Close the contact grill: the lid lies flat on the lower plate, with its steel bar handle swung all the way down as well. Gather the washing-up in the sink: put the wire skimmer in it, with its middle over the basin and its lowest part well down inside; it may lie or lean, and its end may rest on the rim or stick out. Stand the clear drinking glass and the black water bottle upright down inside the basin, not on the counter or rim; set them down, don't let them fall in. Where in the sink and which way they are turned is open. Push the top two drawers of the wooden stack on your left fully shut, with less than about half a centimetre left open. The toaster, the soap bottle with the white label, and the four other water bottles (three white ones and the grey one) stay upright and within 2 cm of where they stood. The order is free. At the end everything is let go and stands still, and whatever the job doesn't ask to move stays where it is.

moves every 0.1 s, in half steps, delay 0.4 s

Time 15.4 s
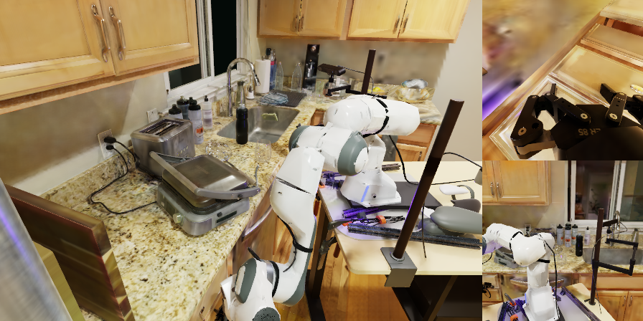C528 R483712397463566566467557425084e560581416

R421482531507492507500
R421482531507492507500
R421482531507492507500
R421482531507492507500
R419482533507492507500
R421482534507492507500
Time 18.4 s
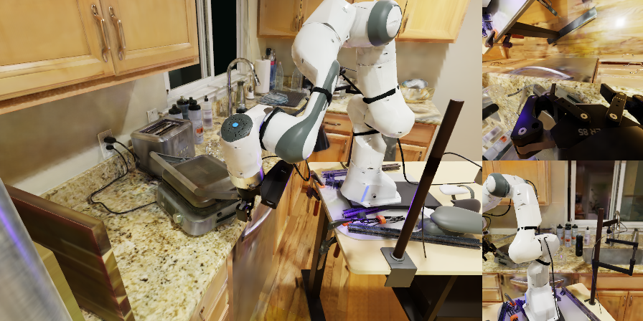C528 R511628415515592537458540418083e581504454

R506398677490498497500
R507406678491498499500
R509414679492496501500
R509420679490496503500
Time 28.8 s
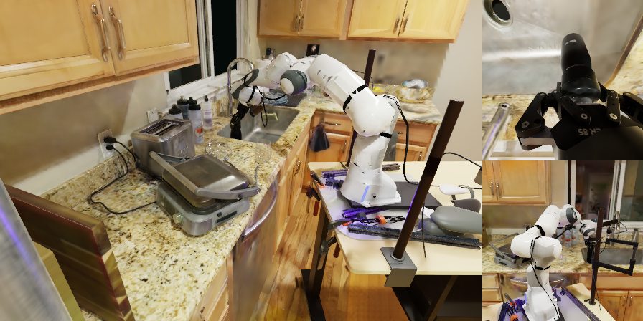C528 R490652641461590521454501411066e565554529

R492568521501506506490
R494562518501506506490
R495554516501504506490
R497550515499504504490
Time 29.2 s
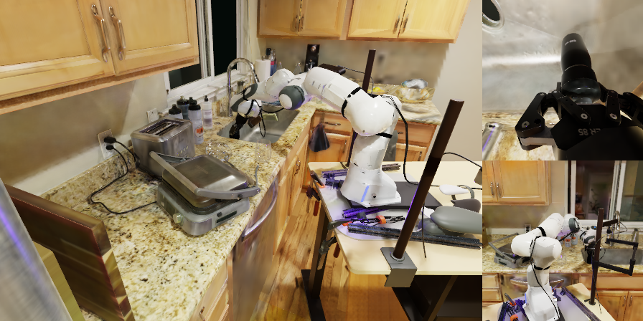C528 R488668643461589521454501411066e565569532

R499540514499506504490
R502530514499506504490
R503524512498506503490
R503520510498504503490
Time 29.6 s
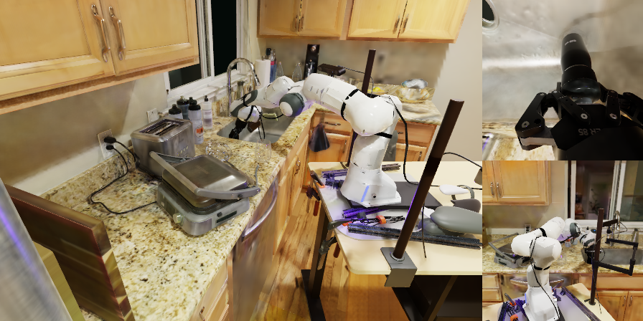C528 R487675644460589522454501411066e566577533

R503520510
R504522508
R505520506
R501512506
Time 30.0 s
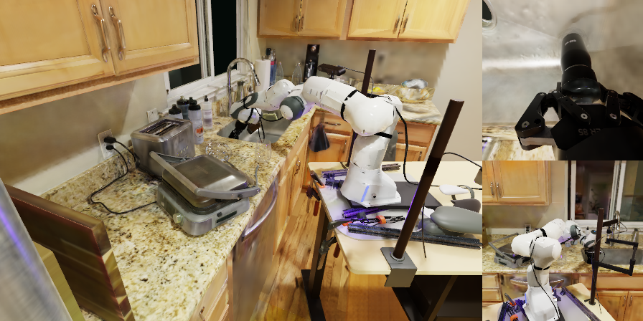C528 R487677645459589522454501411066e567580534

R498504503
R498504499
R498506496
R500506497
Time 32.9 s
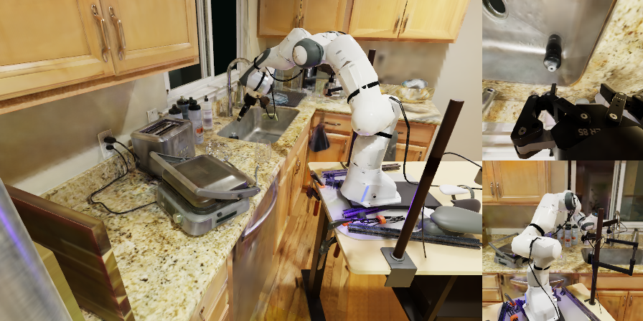C528 R500632622455589511476500403083e576525519

R602436295497474508500
R600446293497474508500
R598456292497474508500
R591476292499470502500
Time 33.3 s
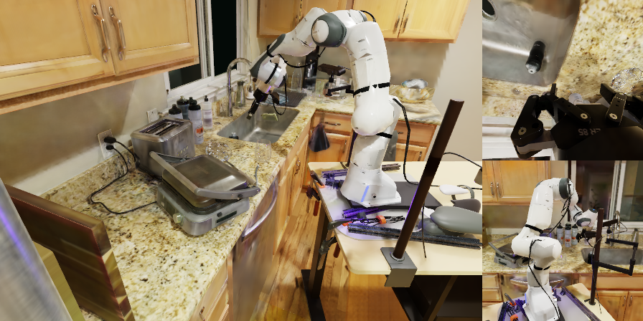C528 R512622599454589503489498401083e589507506

R584492294500464497500
R566516320507454487500
R547534349512448479500
R525548390514454481500
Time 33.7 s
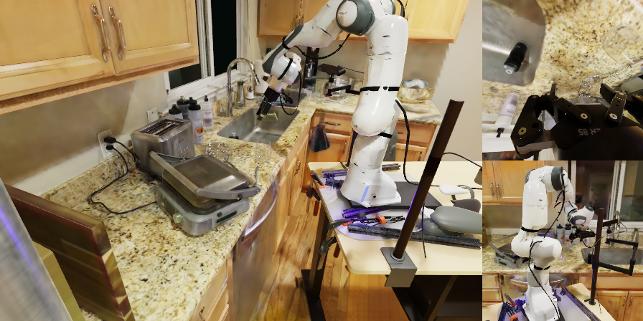C528 R523616575452588495502496400083e603497491

R509558423513462485500
R500560453510478493500
R498562472508488499500
R503546485504494501500
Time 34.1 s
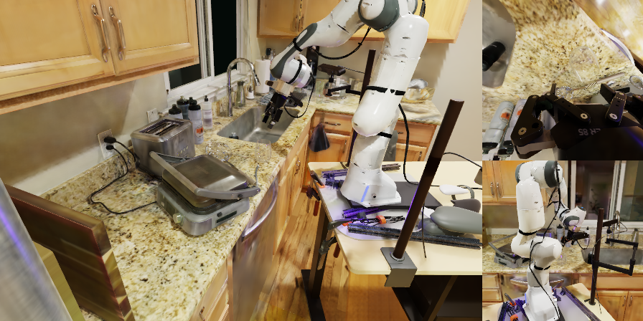C528 R531619552462592487524496403083e612494481

R505530489
R505512489
R501500491503500507500
R500496490503500507500
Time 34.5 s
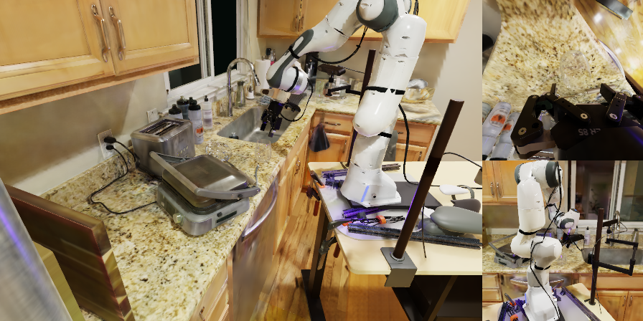C528 R530627545469594487535498406083e609494482

R500496490503502507500
R503496490501502506500
R505498489
R510498490
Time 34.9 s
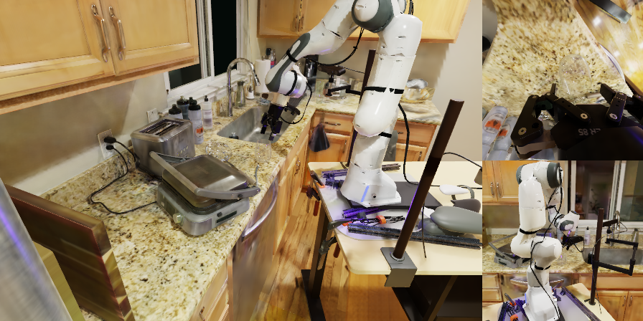C528 R531630545471595487536498407083e607494484

R507494493
R506492495
R502490497
R501492498
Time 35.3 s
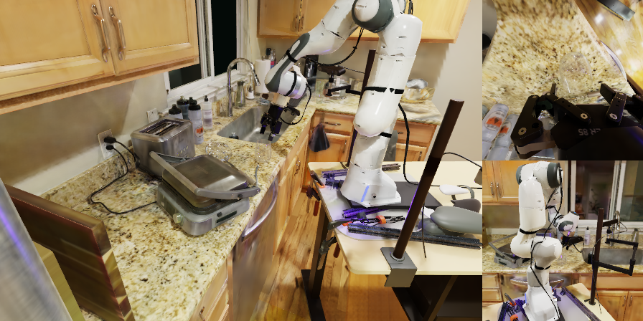C528 R530630544469594487536499407083e607494483

hold
hold
hold
R500504500
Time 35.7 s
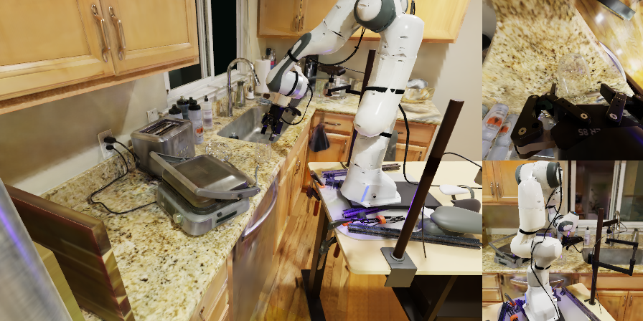C528 R531630544468594488536500407083e608494482

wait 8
R490520503
R484538508
R478550506
R475556511
R473552513
R473546513
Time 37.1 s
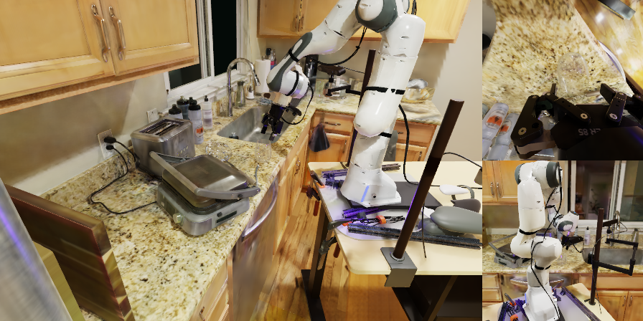C528 R531630543468594487536499407083e608494482

R473538513
R475534511
R479522512
R482514512
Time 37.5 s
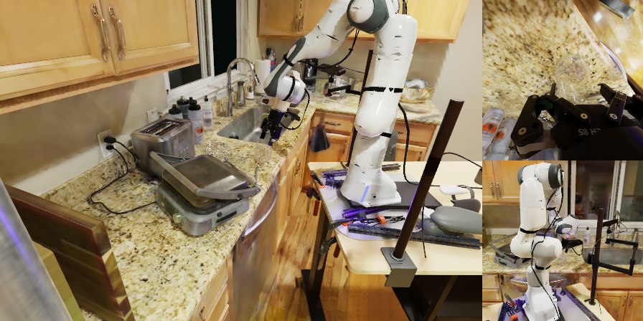C528 R530636542468594486535498407083e603496486

R483508513
R486504512
R489502509506500502460
R492502504504500501460
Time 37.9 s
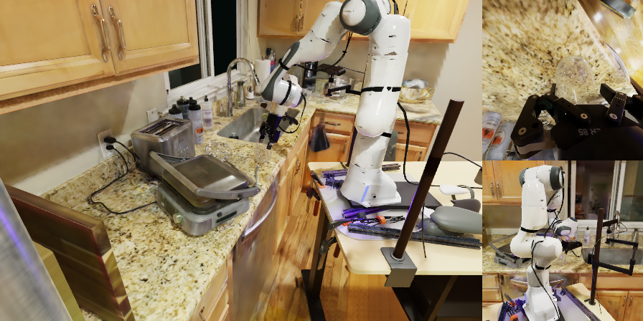C528 R528641542469594486536497407083e599497488

R496500499502500501460
R501500496502500501460
R502500497500500500460
R502500497500500500460
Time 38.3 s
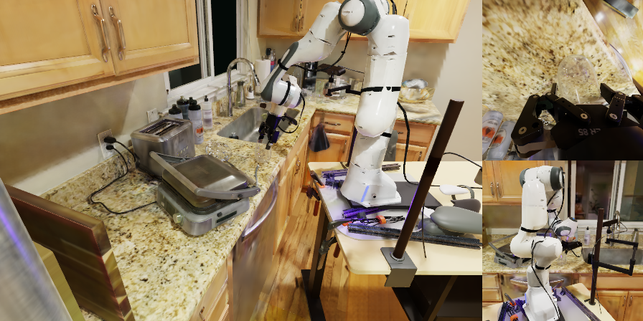C528 R527641543468594487536499407076e598497489

hold
hold
hold
hold
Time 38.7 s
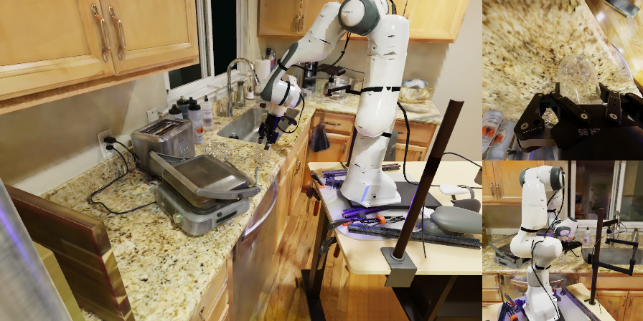C528 R527641543468594487536499407070e598497488

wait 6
R504500498
R504500498
R504500498
R504500498
R504500498
R506478499
R506456499
R507424515
R508394530
R513380571499498502490
R519380607
R522402644
R522428664
R518460676
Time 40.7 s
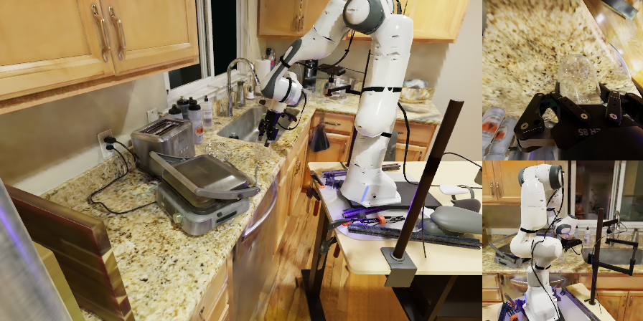C528 R527635544469594488536500407070e602496487

R514486683500498493490
R507514688500498493490
R503532690500498490490
R496550687499498492490
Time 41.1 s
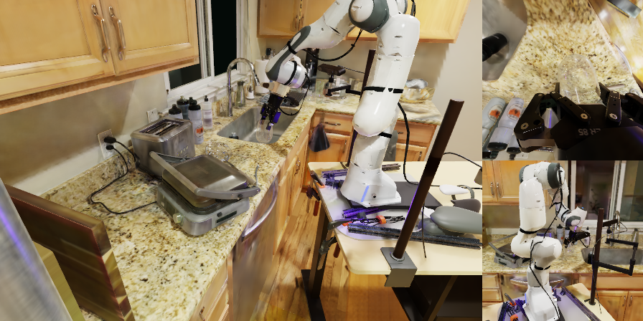C528 R530620561465593488535501406070e606495487

R491560683497500493490
R482578675
R475590667497502498490
R464608649
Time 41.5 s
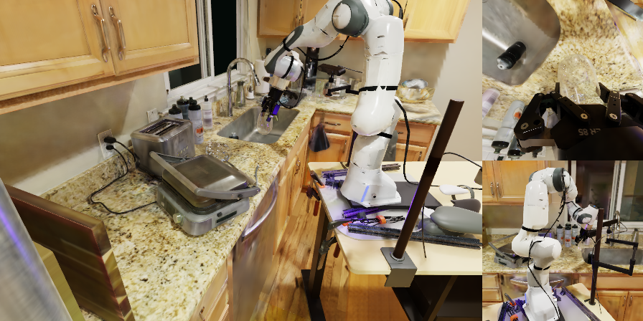C528 R532620585465593489534502406070e599500499

R456620633498502499490
R446634609
R442640591
R438646572
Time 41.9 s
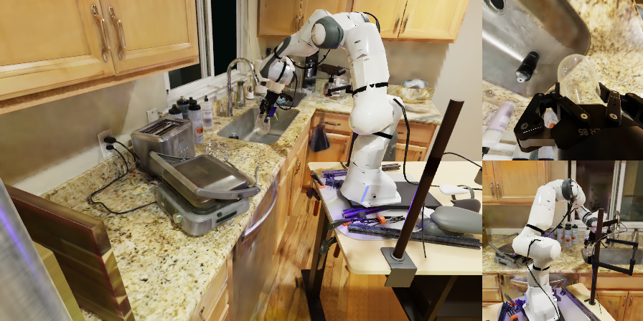C528 R531631607467594490532501405070e589513515

R438650559
R439650547502496501490
R441650537502494501490
R449636533502494501490
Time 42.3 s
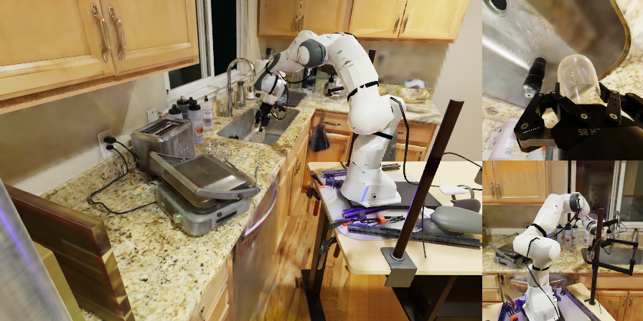C528 R524651619467594489531499405070e581531529

R456624530503494500490
R469604529503494500490
R477590528
R487572528
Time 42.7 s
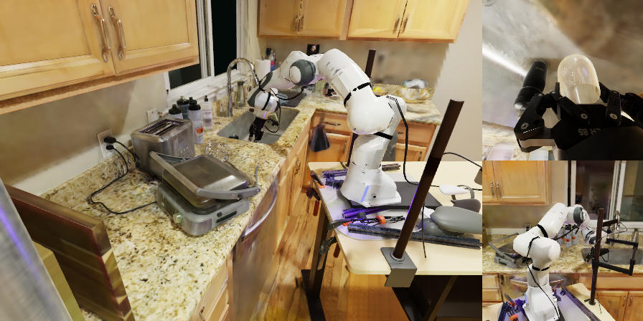C528 R516674621468594487533498405070e576549536

R493562527
R497550528
R498544526
R498536523
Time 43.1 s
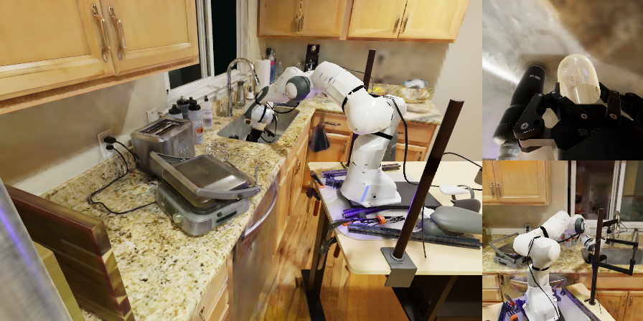C528 R512691621468594486535498406070e574565539

R498532520
R500520517
R501516513
R501514508
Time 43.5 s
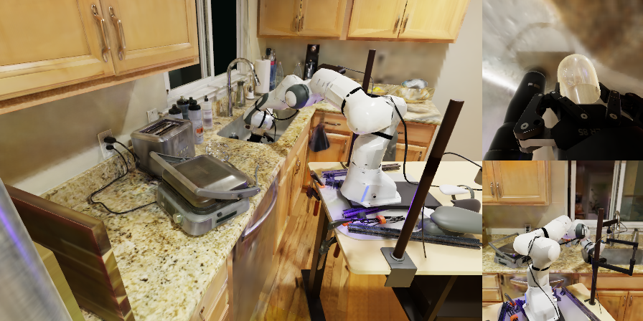C528 R512699622467593486535499406070e575573540

R501512506
R502512504
R502512504
R503512502
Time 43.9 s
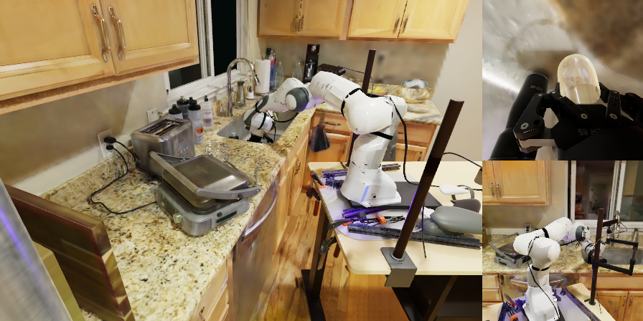C528 R511700624466593488535500406070e575577540

R504510501
R504510498
R505508496
R505508496
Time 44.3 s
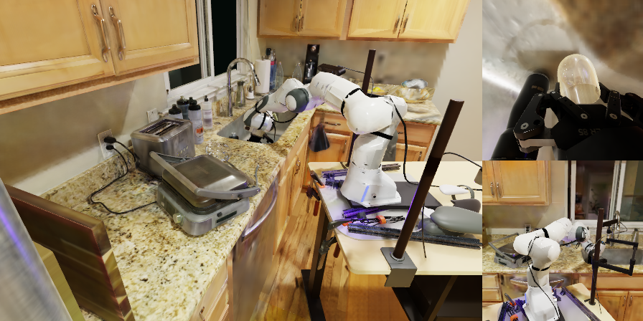C528 R511701625466593488535501406070e575578540

R506508495
R506508495
R506508495
R506508495
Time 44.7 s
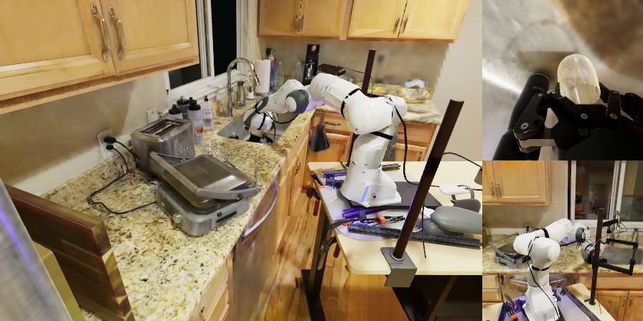C528 R511701625467594488535500406070e575579540

R502504497500500500514
R500500500500500500513
R500500500500500500513
R500498500500500500508
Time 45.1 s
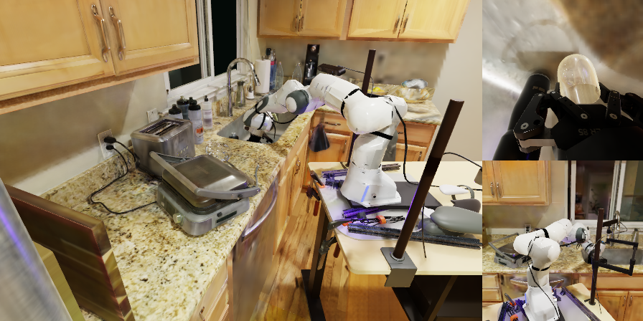C528 R511701625467594488535500406070e575579540

R502470501
R503444500
R506400505
R514362508502504501500
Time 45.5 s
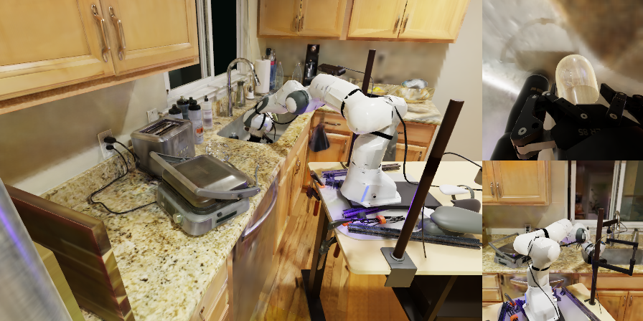C528 R511702624468594487535499406083e575580540

R531324508500510503500
R550302506499518502500
R563292481494526498500
R571292453491532496500
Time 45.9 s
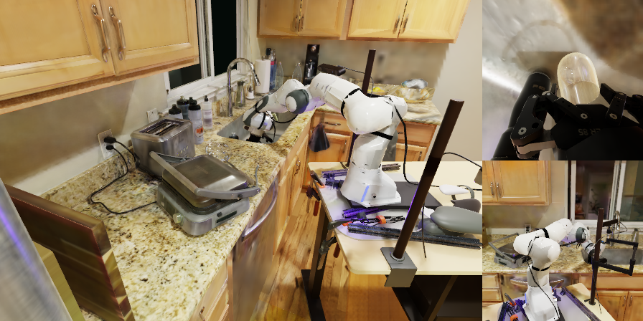C528 R510698626467594488535500406083e576576540

R566302415487538493500
R562312384486540492500
R552328353484542488500
R543340334485544487500
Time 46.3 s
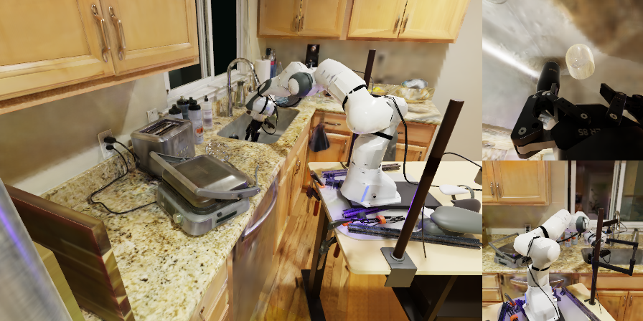C528 R513674631464593492527502404083e577557539

R538356318485546487500
R534368310485546487500
R530386305487546488490
R528398303488546489490
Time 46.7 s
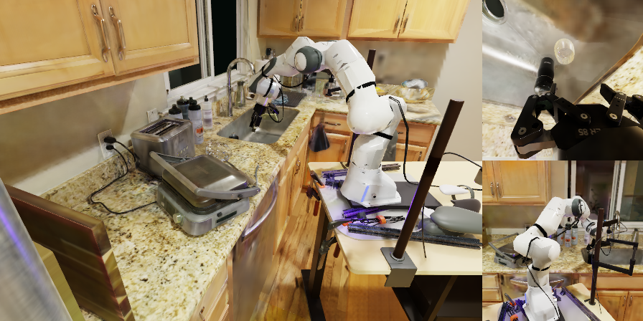C528 R517649621466594492508494400083e580532529

R522416302491546489485
R519428299493546490494
R510442298494546491489
R506454297493546493494
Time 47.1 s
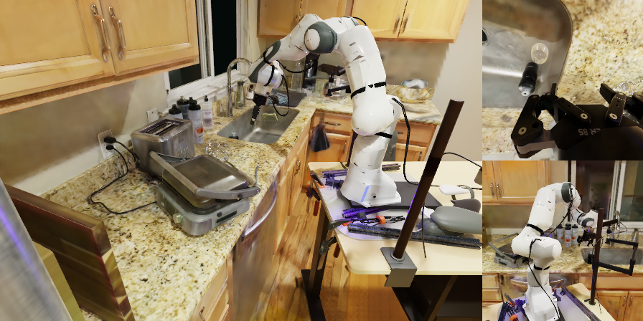C528 R516631598472595490485485402078e584513511

R500472298496546492489
R496486300496544492494
R491506304499544492488
R489520310500544490494
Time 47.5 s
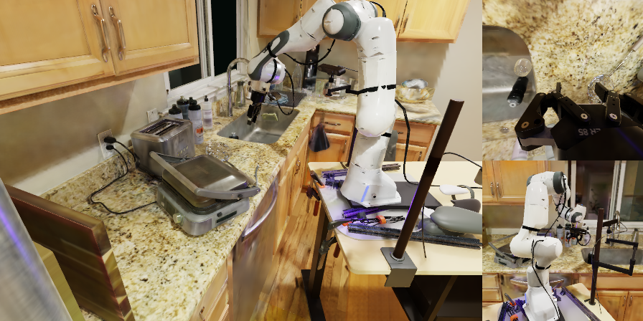C528 R514622571478597491462483409064e592501495

R486542322502544487491
R484560331505544484500
R484576358506540482500
R481592383507538483500
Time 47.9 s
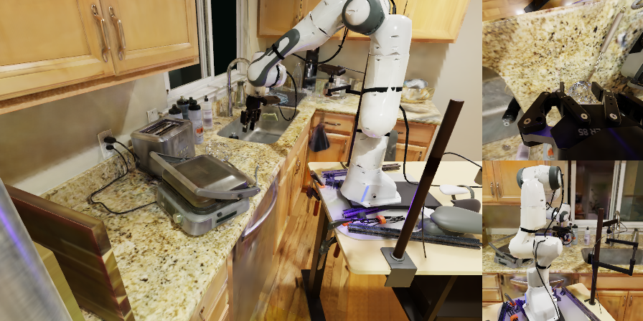C528 R509621542484598492442485420052e598496485

R485598422507528487500
R490600453505522489500
R493586483504512495500
R496570499501508498500
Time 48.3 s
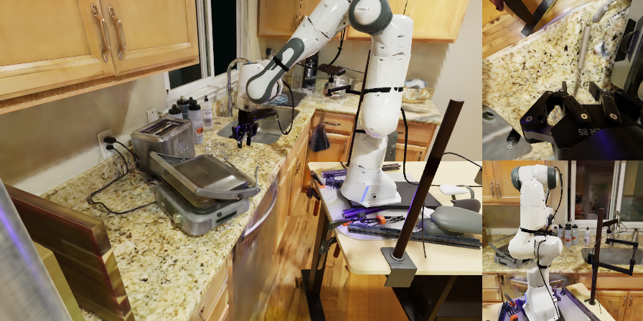C528 R504630517494600497425494434046e596497481

R498542506
R501518506
R502500504
R503490502502502504500
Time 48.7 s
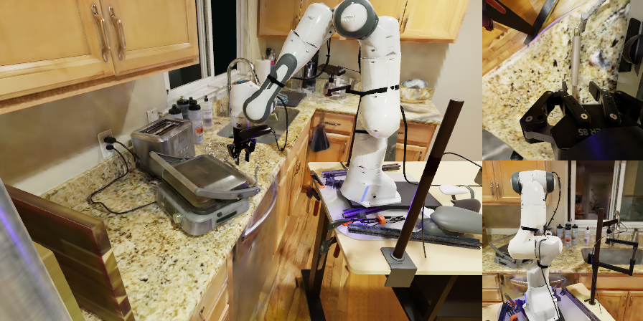C528 R502644508501600499418501442046e585501481

R506490502502502504500
R509490501
R510490500
R512492497
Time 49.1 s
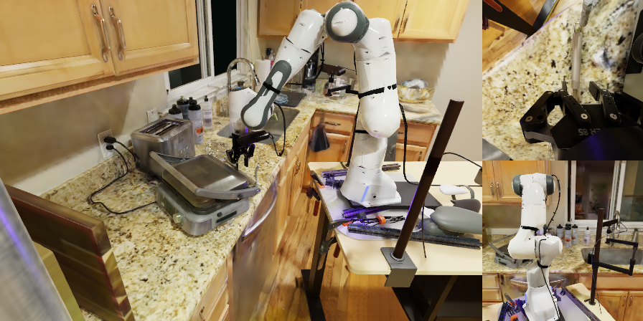C528 R501649508502600499418501443046e580503483

R512492494
R510494493
R506496495
R504498498
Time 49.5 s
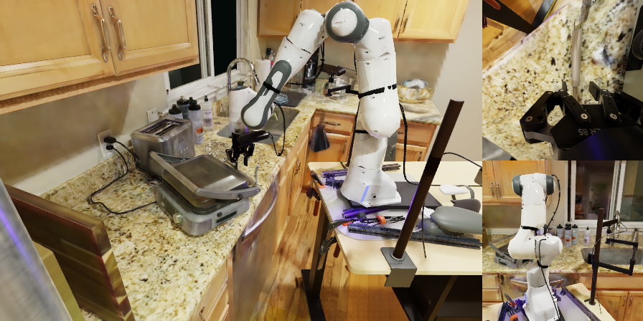C528 R501649509501600500418501443046e581503483

hold
hold
R496502502
R496502502
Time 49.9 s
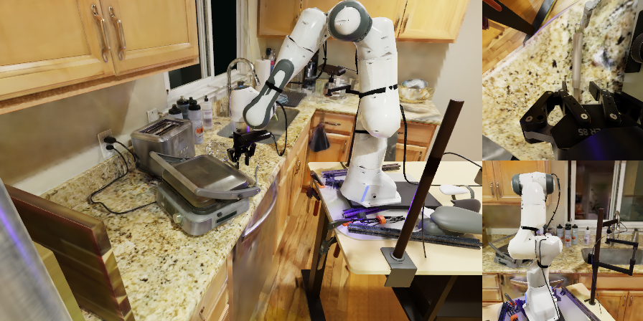C528 R502648508501600500418501443046e582502482

R496502502
R496502502
R496502502
R496502502
R496502502
R496502502
R496502502
R496502502
R497502500
R491512496506498505500
R486520492513496509500
R489536492513494509500
R498550489513494507500
R505554494508496503500
R506552499
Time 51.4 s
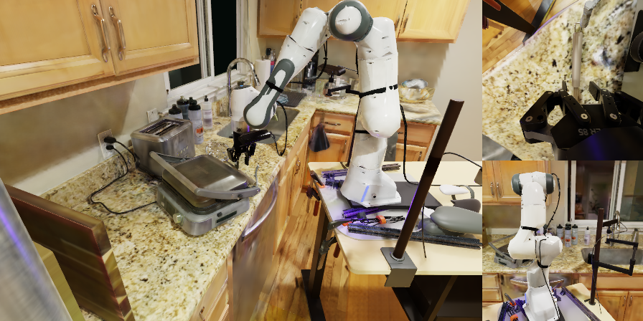C528 R501647509499600501418500443046e582502482

R506544502
R506538502
R503526502
R502516501
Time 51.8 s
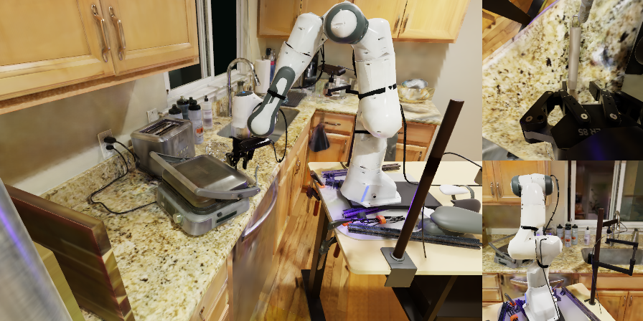C528 R500653507495600506419499441046e579504481

R500508500
R500504500
R500504500501498498460
R500504500501500498460
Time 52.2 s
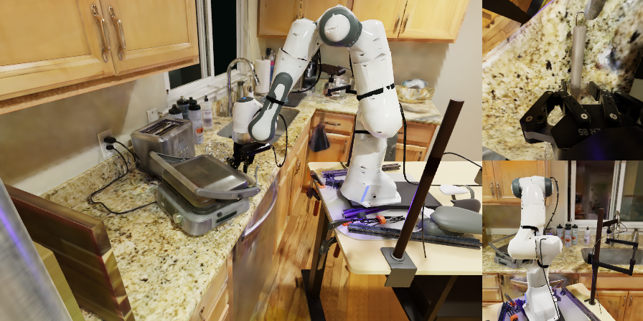C528 R500658508495600506419499441046e575506482

R502504501501500498460
R502504501500500500471
R503504502500500500479
R503504502500500500479
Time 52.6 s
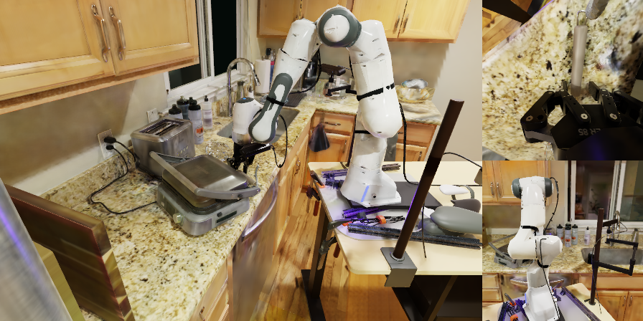C528 R500658508495600507419500441037e575507482

R505504504500500500479
R505504504
R508494516
R512484528
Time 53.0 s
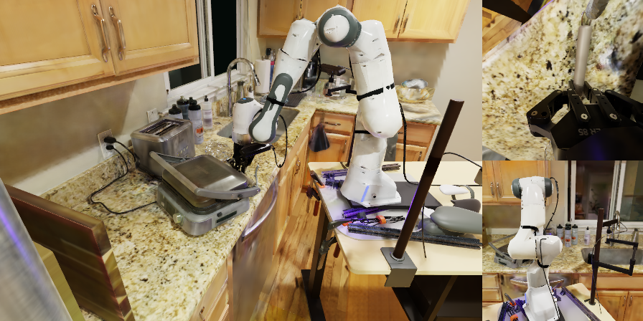C528 R500658508495600507419500441021e575507482

R521464557500502500490
R527446582498504499490
R537430616498510499490
R547418640497518498490
R552416653497524498490
R556420654494528498490
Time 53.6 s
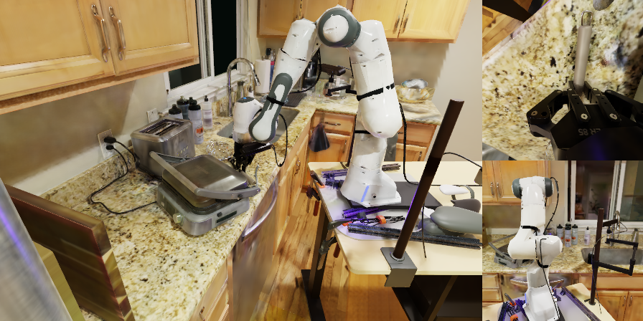C528 R501658512495600508418501443021e576506483

R554430650493528500490
R551438648492528501490
R547444647493526503490
R544450648493524503490
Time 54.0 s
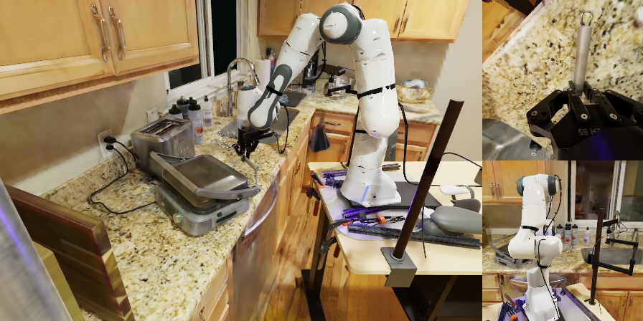C528 R507650534498599510413503451021e580504488

R543458649495520504490
R540468653494518505490
R537476647494516505490
R533482642494516505490
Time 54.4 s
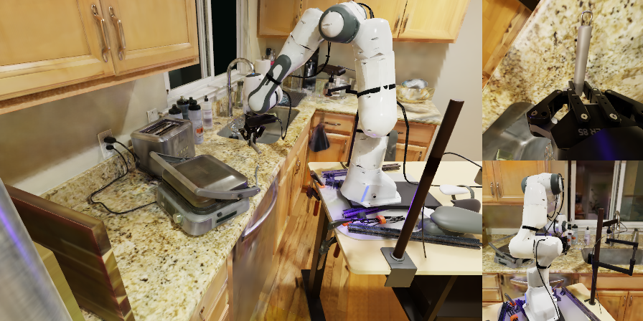C528 R516642559500599511406504465021e584504493

R524486624494514505490
R515486605494514505490
R503490564494508505490
R495492531492504504490
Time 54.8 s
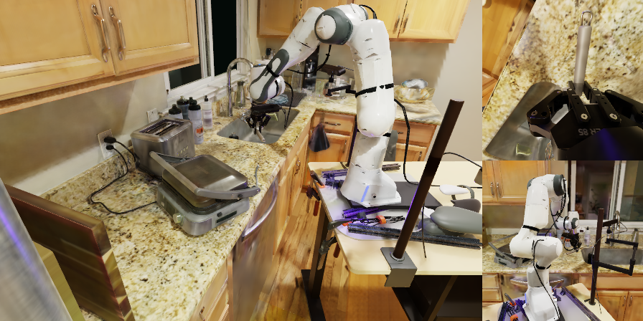C528 R524636583500599512403503476021e585506499

R488494506491500506490
R487494493491498506490
R489492492493498507490
R491492491493498507490
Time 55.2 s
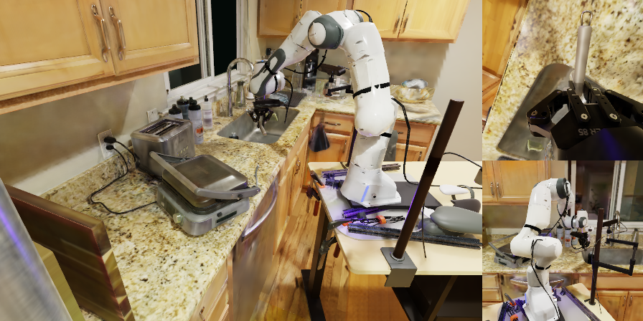C528 R529635598501599512401503483021e583509505

R492492494494498505490
R495492496495498504490
R498494499
R501496498
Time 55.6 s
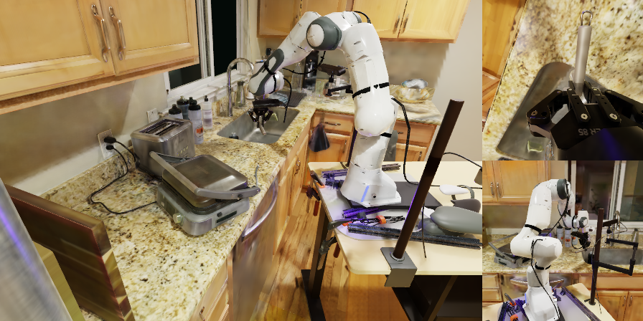C528 R528635599501599511401503483021e582510506

hold
R502498497
R501498496
R501498496
